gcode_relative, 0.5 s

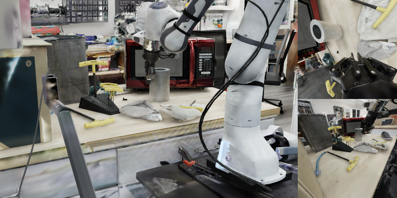R 492 76 143, 44 -11 -89, -84 31 -45, 22. Camera -737 744 415, 85 -47 -25, -48 -88 0

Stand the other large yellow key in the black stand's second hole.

G91 G1 X-56.0 Y-77.0 Z-25.5 A-12.8 B12.2 C24.7 S21.8
